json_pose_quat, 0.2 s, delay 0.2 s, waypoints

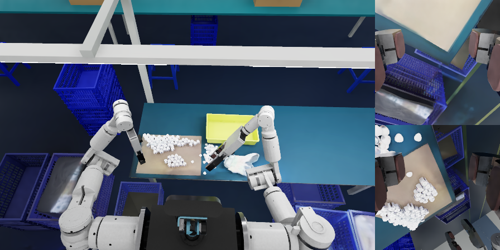R 433 -101 146, -26 55 -79, -82 31 48, 101. L 468 335 148, -4 1 -100, -88 -47 3, 102. Camera -89 2 1332, 55 3 -83, 4 -100 -1
{"right": {"position": [0.433, -0.101, 0.146], "rotation": [0.034, -0.495, 0.807, 0.320], "gripper": 0.101}, "left": {"position": [0.468, 0.335, 0.148], "rotation": [0.007, 0.857, -0.515, -0.021], "gripper": 0.102}}

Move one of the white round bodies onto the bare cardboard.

{"right": {"position": [0.431, -0.083, 0.154], "rotation": [-0.027, -0.293, 0.839, 0.457]}, "left": {"position": [0.485, 0.259, 0.113], "rotation": [-0.001, 0.787, -0.617, -0.010]}}
